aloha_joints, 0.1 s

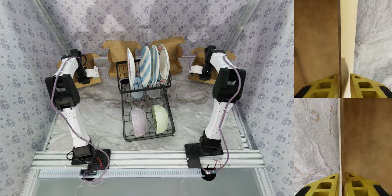R joints -11 123 101 -58 3 -82, 442 -394 68, 14 -8 -99, 93 -32 16, 4. L joints 7 130 110 -59 -1 84, 479 382 60, 18 6 -98, -95 -26 -19, 9. Camera -141 9 852, 50 -3 -86, -6 -100 -1
[0.124, 2.263, 1.911, -1.023, -0.020, 1.461, 0.10, -0.185, 2.146, 1.758, -1.020, 0.051, -1.426, 0.04]

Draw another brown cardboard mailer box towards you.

[0.093, 1.971, 1.536, -0.915, -0.019, 1.459, 0.04, -0.133, 1.930, 1.455, -0.891, 0.026, -1.449, 0.04]
